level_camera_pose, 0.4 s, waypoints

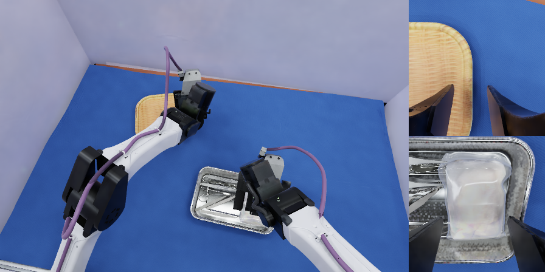R 150 694 140, 10 92 39, 98 -1 -21, 78. L -43 686 458, -10 58 81, 99 -1 12, 41. Camera 749, 0 89 45, 100 0 0
R537673285510592539598499479078 L489672364490558581599499512041

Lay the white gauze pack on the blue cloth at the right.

R537678286509591540598499479077 L488678363490559580599501512040
